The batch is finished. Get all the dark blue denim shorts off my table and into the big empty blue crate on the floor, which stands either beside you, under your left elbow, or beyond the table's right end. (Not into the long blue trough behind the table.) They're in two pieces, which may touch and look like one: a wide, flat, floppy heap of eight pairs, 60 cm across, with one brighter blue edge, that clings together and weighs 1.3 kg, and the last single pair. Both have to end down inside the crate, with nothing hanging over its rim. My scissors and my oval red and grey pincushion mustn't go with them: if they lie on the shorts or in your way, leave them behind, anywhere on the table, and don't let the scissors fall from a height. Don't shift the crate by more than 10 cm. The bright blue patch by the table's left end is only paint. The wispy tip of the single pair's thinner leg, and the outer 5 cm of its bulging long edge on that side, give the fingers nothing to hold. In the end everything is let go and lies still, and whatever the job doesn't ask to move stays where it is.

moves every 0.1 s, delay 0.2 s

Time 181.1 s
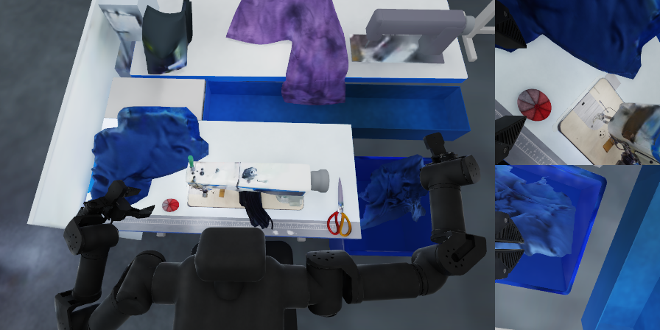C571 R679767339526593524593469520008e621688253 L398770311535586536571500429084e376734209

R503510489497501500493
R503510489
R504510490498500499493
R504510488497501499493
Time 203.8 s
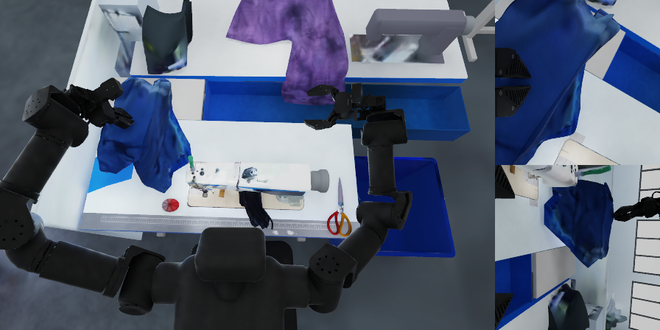C571 R545721386408536517516494598108e598713287 L395716371517595527543518411010e372653271

L530489509503517503491
L531491509503517503491
L531494509503517504491
L531495508503518503491
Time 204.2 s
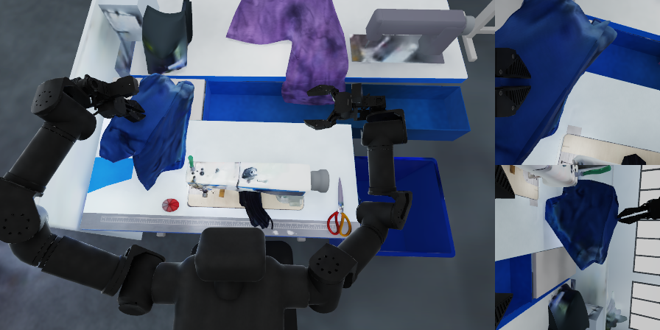C571 R545721386408536517516494598108e598713287 L408710374519595526517523404010e376651275

L532496506504518503491
L531497506504517503491
L530498505503516503491
L525499504503513502491
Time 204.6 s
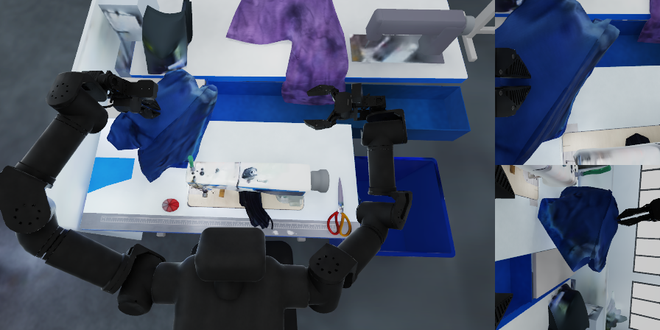C571 R545721386408536517516494598108e598713287 L423709376521595525485528405010e381649281

L518499504503509501491
L509499505502504500491
L508498505502504500491
L508498505502504500491
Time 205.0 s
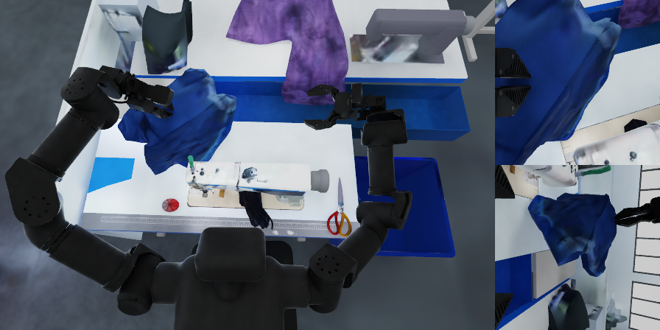C571 R545721386408536517516494598108e598713287 L432709375522595523469529410010e384649284

L510498504502504500491
L507498504502503500491
L505497504502503500491
L505497505
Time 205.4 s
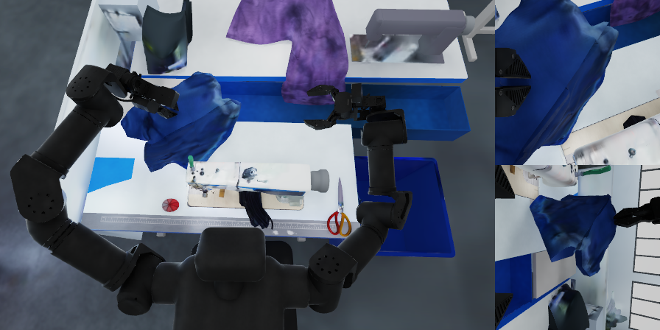C571 R545721386408536517516494598108e598713287 L436709376522595523462530412010e386649286

L505497504501501499491
L504498504501502499491e500505504
L504498504501502499491
L503498504
